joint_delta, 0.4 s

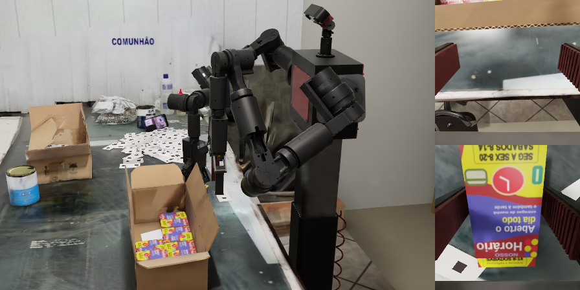R joints -25 92 52 -57 45 98 20, 413 13 17, 0 1 -100, 66 -75 0, 64. L joints 36 53 -90 -110 -79 143 -68, 375 474 254, 1 1 -100, 1 -100 -1, 86. Camera 506 1777 862, -10 -93 -34, -99 10 0

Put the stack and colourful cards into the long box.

R510498506493504517503505
